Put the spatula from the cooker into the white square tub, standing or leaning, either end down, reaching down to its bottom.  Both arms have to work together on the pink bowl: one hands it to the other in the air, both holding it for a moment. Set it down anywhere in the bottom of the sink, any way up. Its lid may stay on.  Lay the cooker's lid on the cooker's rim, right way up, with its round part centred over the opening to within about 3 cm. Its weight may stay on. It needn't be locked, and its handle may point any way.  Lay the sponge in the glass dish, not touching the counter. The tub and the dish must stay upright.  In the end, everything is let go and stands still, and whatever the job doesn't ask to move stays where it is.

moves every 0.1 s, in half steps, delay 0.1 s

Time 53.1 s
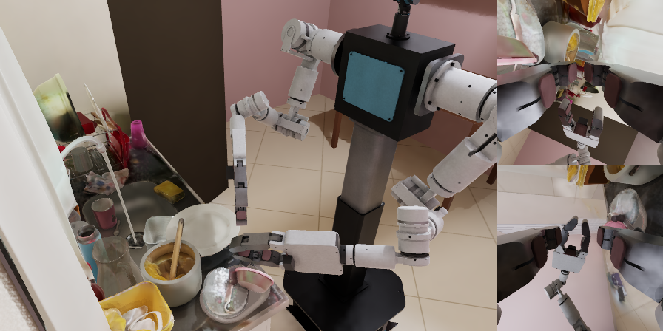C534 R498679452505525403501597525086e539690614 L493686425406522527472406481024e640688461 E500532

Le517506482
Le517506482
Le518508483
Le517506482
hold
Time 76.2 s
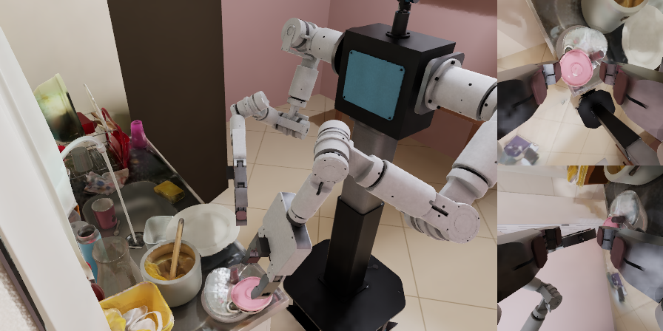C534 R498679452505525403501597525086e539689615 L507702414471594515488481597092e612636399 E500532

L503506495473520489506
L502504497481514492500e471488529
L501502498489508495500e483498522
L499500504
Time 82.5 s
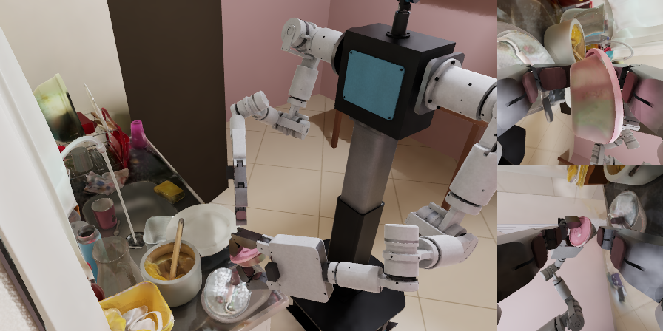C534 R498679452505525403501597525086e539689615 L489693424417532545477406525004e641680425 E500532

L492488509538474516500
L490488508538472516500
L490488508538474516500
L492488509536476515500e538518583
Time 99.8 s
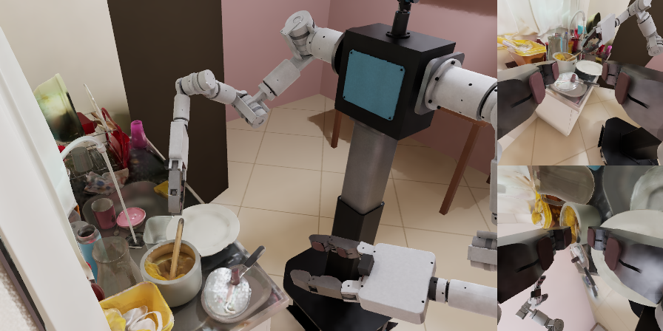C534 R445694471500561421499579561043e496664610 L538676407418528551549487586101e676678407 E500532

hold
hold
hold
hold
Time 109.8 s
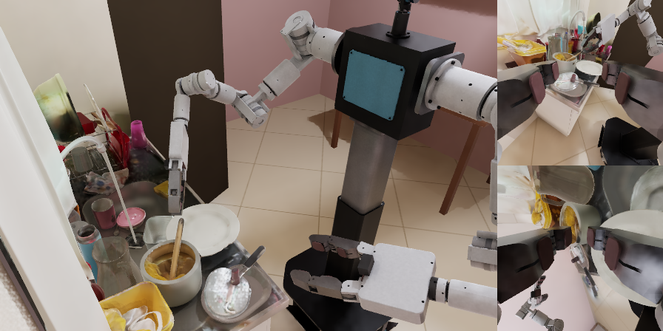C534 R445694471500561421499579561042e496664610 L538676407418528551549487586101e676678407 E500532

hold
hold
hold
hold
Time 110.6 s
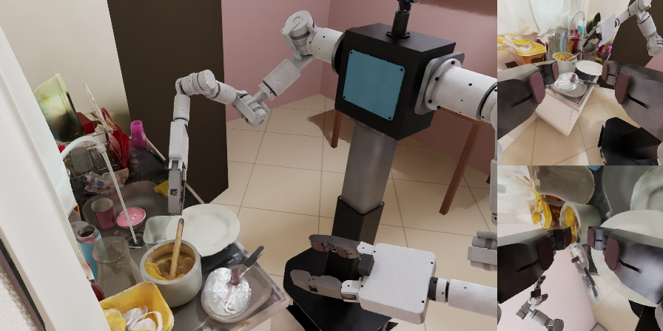C534 R445694471500561421499579561042e496664610 L538676407418528551549487586101e676678407 E500532

hold
hold
hold
hold
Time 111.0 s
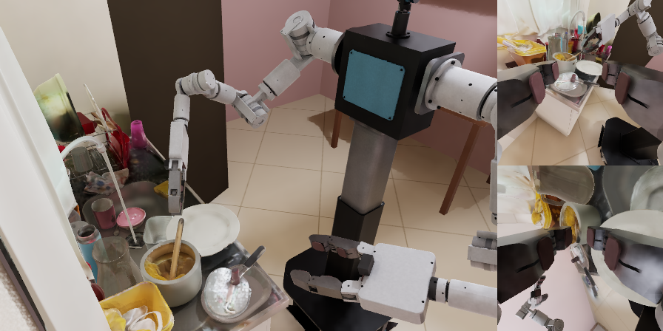C534 R445694471500561421499579561042e496664610 L538676407418528551549487586101e676678407 E500532

hold
hold
hold
hold
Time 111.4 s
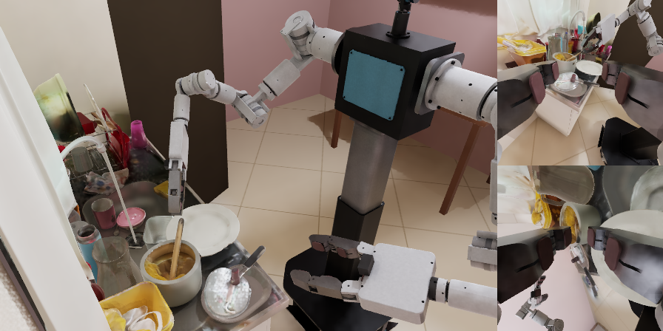C534 R445694471500561421499579561043e496664610 L538676407418528551549487586101e676678407 E500532

hold
hold
hold
hold
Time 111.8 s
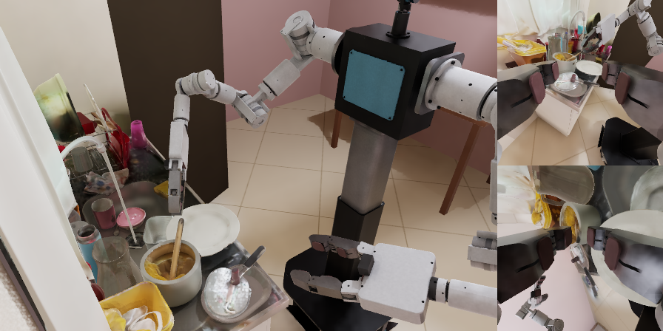C534 R445694471500561421499579561042e496664610 L538676407418528551549487586101e676678407 E500532

hold
hold
hold
hold
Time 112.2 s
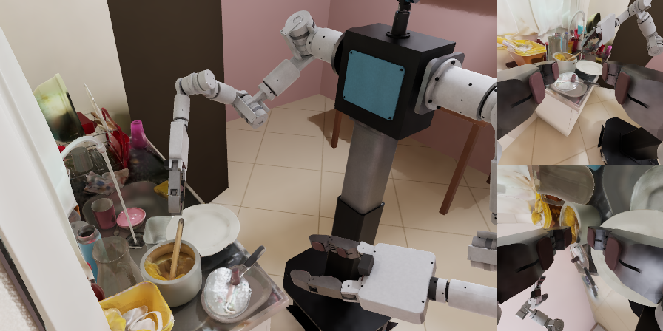C534 R445694471500561421499579561043e496664610 L538676407418528551549487586101e676678407 E500532

hold
hold
hold
hold
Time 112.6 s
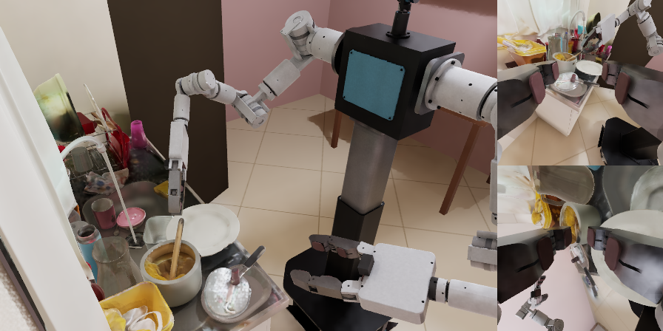C534 R445694471500561421499579561042e496664610 L538676407418528551549487586101e676678407 E500532

hold
hold
hold
hold
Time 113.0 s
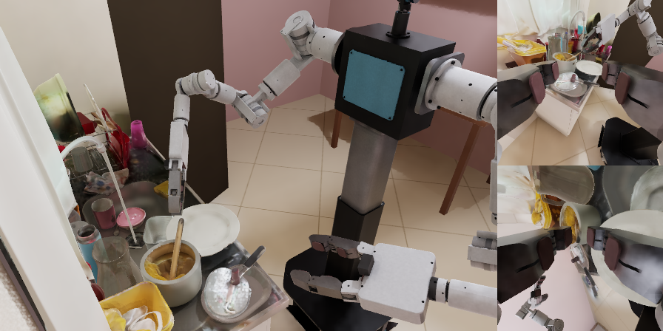C534 R445694471500561421499579561043e496664610 L538676407418528551549487586101e676678407 E500532

hold
hold
hold
hold
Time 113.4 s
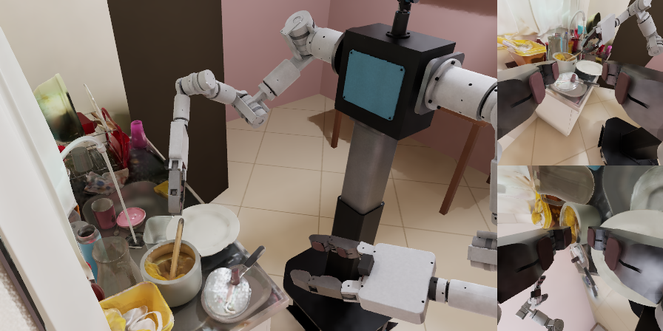C534 R445694471500561421499579561042e496664610 L538676407418528551549487586101e676678407 E500532

hold
hold
hold
hold
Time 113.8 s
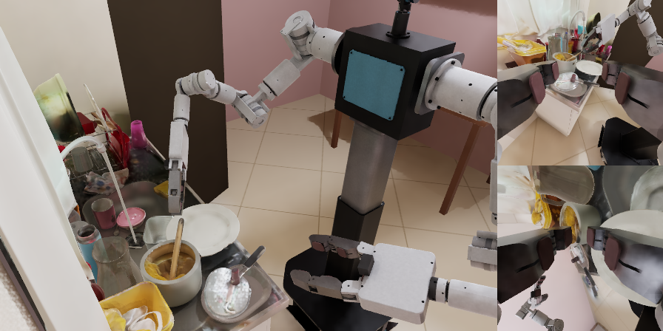C534 R445694471500561421499579561042e496664610 L538676407418528551549487586101e676678407 E500532

hold
hold
hold
hold
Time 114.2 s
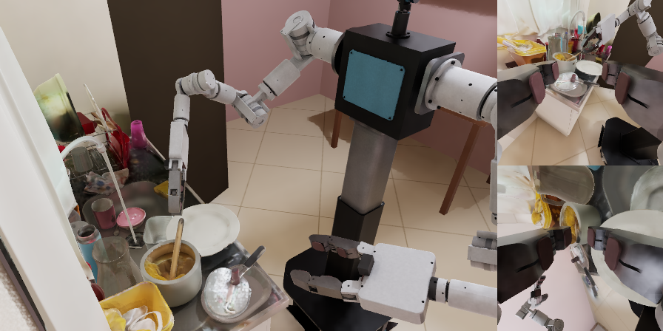C534 R445694471500561421499579561042e496664610 L538676407418528551549487586101e676678407 E500532

hold
hold
hold
hold
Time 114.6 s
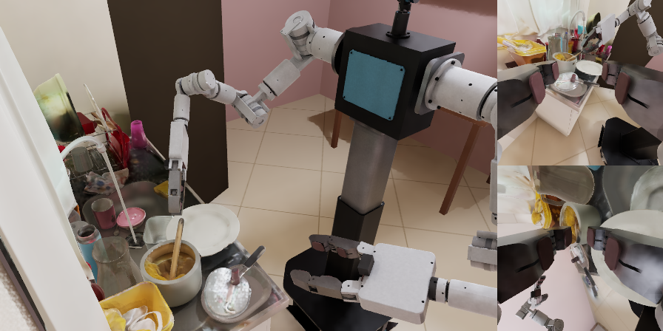C534 R445694471500561421499579561042e496664610 L538676407418528551549487586101e676678407 E500532

hold
hold
hold
hold
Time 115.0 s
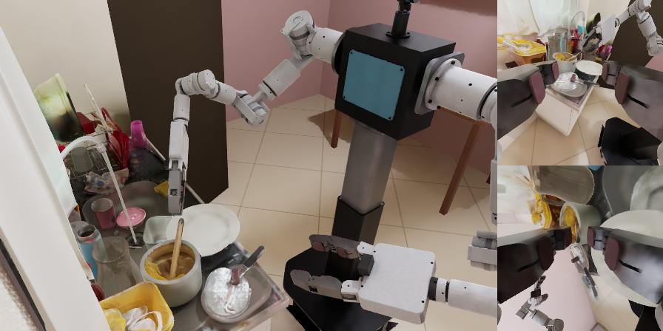C534 R445694471500561421499579561043e496664610 L538676407418528551549487586101e676678407 E500532

hold
hold
hold
hold
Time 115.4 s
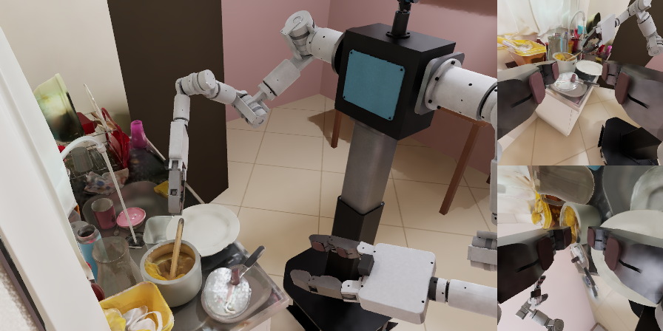C534 R445694471500561421499579561042e496664610 L538676407418528551549487586101e676678407 E500532

hold
hold
hold
hold
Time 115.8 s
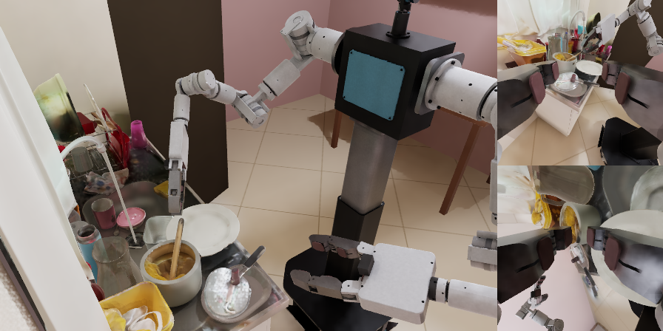C534 R445694471500561421499579561042e496664610 L538676407418528551549487586101e676678407 E500532

hold
hold
hold
hold
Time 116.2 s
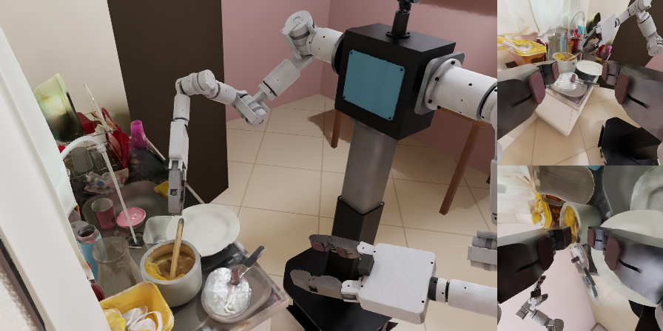C534 R445694471500561421499579561042e496664610 L538676407418528551549487586101e676678407 E500532

hold
hold
hold
hold
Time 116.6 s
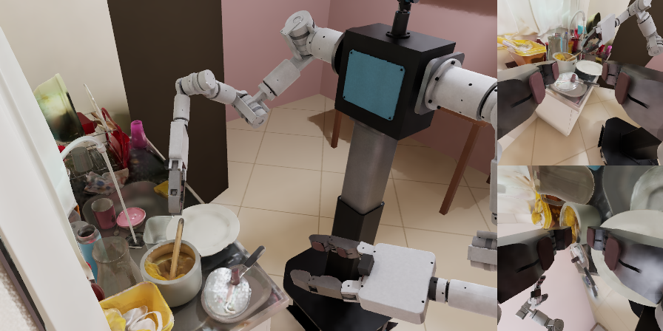C534 R445694471500561421499579561042e496664610 L538676407418528551549487586101e676678407 E500532

hold
hold
hold
hold
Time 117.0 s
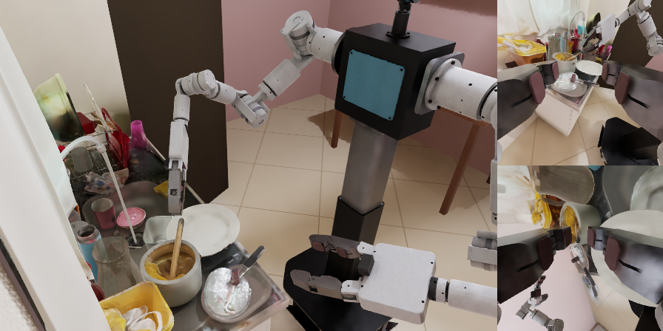C534 R445694471500561421499579561043e496664610 L538676407418528551549487586101e676678407 E500532

hold
hold
hold
hold
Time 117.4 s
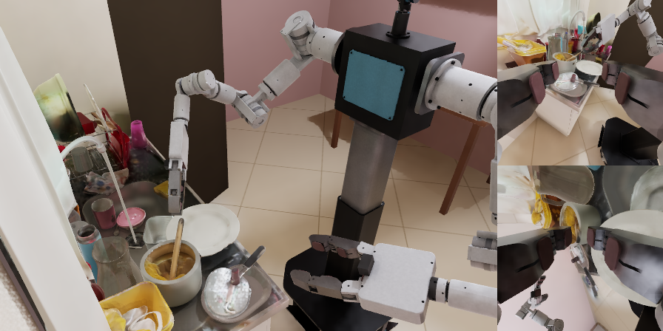C534 R445694471500561421499579561042e496664610 L538676407418528551549487586101e676678407 E500532

hold
hold
hold
hold
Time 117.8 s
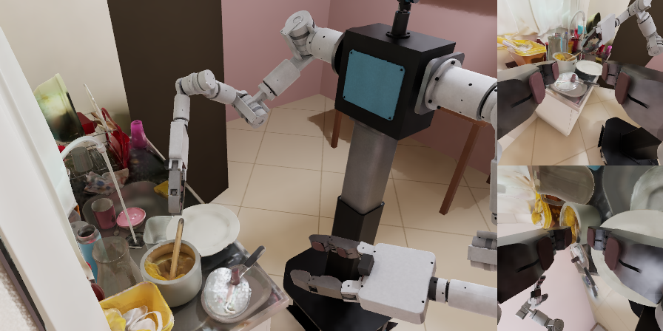C534 R445694471500561421499579561043e496664610 L538676407418528551549487586101e676678407 E500532

hold
hold
hold
hold
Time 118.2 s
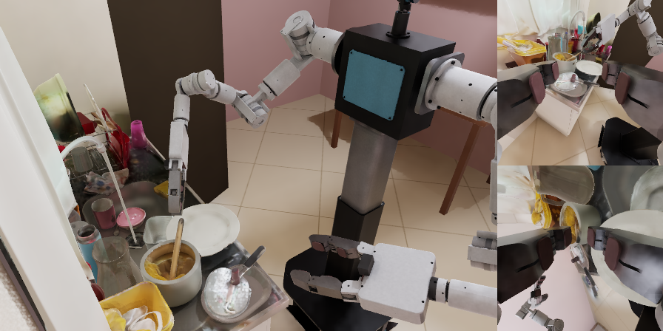C534 R445694471500561421499579561042e496664610 L538676407418528551549487586101e676678407 E500532

hold
hold
hold
hold
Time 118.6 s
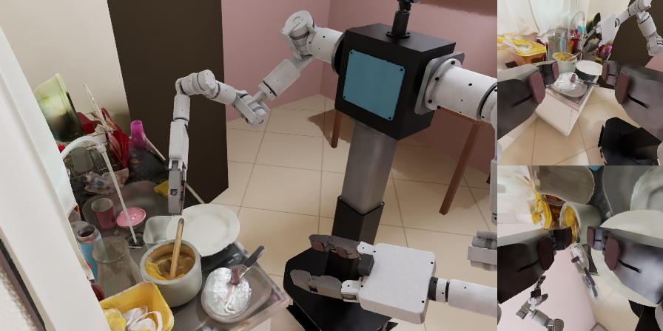C534 R445694471500561421499579561042e496664610 L538676407418528551549487586101e676678407 E500532

hold
hold
hold
hold
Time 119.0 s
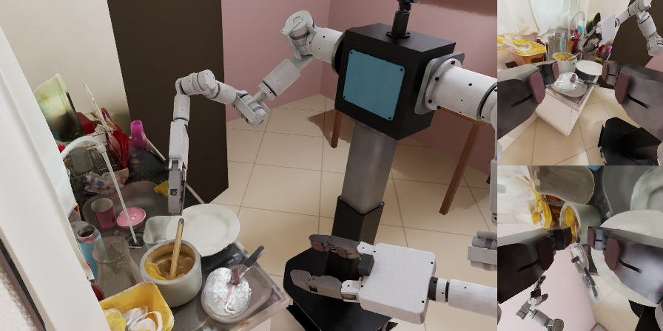C534 R445694471500561421499579561042e496664610 L538676407418528551549487586101e676678407 E500532

hold
hold
hold
hold
